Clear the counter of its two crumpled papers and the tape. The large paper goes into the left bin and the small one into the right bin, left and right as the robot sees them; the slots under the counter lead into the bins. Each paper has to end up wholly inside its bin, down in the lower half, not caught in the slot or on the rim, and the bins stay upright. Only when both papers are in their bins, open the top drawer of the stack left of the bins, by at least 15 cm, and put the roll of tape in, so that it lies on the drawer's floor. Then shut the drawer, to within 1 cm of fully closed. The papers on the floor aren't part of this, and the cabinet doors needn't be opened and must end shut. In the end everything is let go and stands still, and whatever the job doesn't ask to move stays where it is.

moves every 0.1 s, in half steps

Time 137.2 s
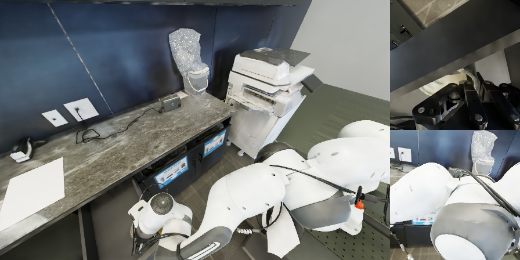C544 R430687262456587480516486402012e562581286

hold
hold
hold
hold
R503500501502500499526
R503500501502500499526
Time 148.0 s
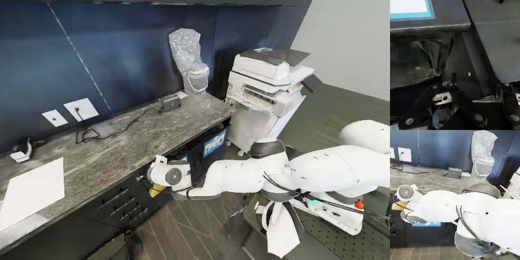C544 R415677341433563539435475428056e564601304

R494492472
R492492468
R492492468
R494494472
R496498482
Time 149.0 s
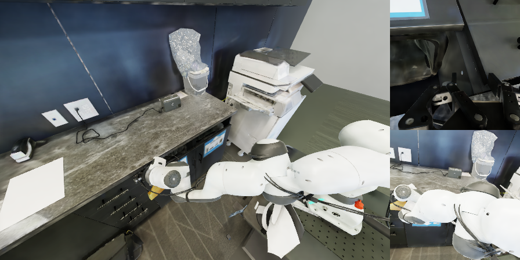C544 R414675337432562539436476427055e564599301

R502508499
R501508497
R501506497
R499504498
hold
hold
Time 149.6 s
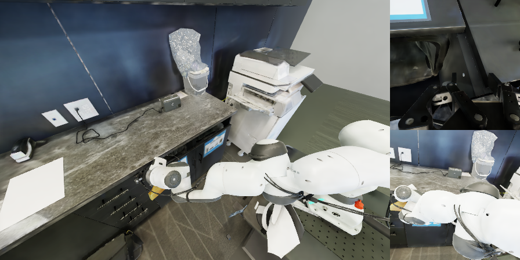C544 R414676337432563539436476427055e564599302

R497498497
R497498497
hold
hold
hold
hold
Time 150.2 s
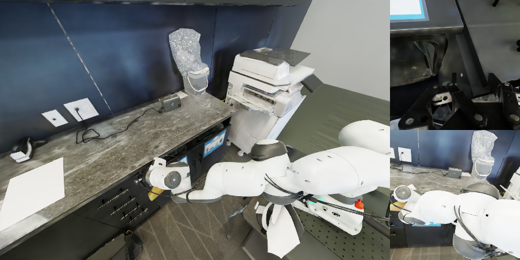C544 R414676337432562539436476427055e564600302

hold
hold
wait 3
R502500495
R502500490
R504498485500498500500
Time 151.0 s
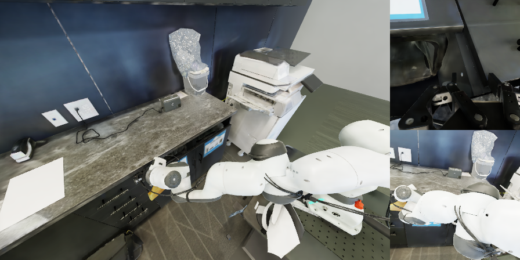C544 R414676337432562538436475427055e564600302

R506498480
R510496474
R516494473499498498500
R524488470499498498500
R531482466
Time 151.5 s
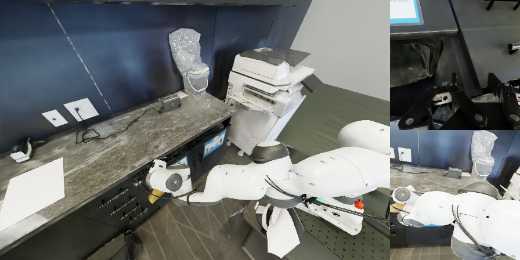C544 R414676333430561537439475425055e564598298

R537480466500498496500
R540484467e489414428
R542486472
R539490480
R538492483498498496500
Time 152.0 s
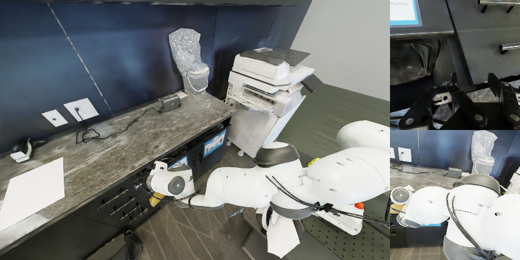C544 R417673329430561537439475425055e562591291

R537494481
R538494478
R538494476
R536492477
R532494479
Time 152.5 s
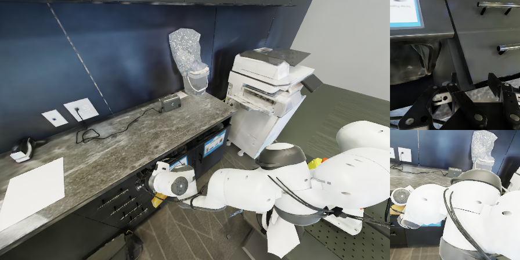C544 R419672327429561536440475424055e562587287

R528496483
R524498485
R522498486
R522498486
R523500492
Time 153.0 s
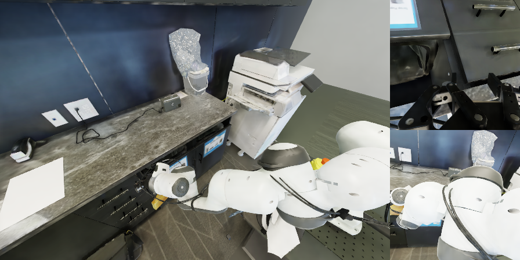C544 R420670324428561535441474423055e562585285

R524506505499502494500
R523512518501502493500
R519514522
R511512519
R503506512
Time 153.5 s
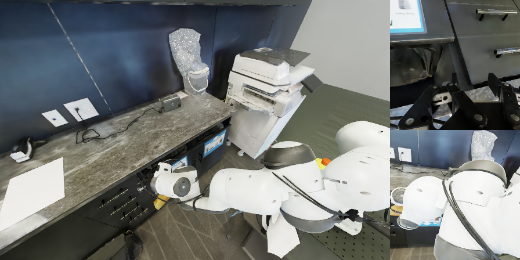C544 R423671325431563535439476424055e562581283

R495502504
R494498501
R494498501
R494498501
R494498501
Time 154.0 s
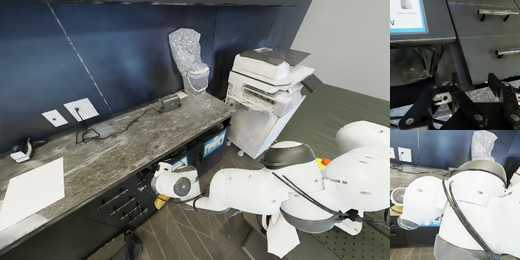C544 R423672325431563535439476424055e562581283

R494500501
R494500501
R494500501
R496502500
R497504499
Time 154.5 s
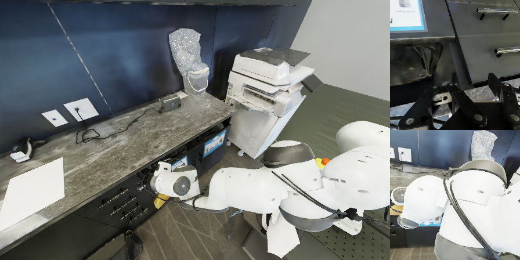C544 R423671326430563535440476424055e562581284

R499504498
R499504498
R500504500
R500504500
R501504502
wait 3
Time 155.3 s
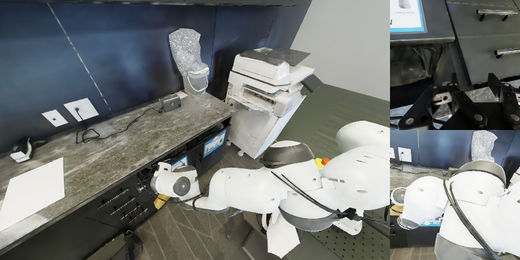C544 R423672325430563535440476424055e562582284

hold
hold
hold
hold
hold
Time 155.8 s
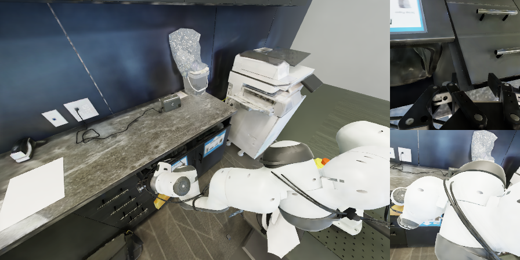C544 R423672325430563535440476424055e562582284

hold
hold
hold
hold
hold
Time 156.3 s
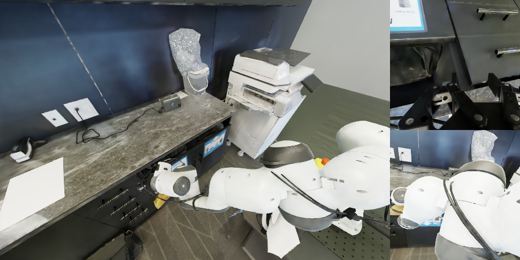C544 R423671326430563535440476424055e562582284

done
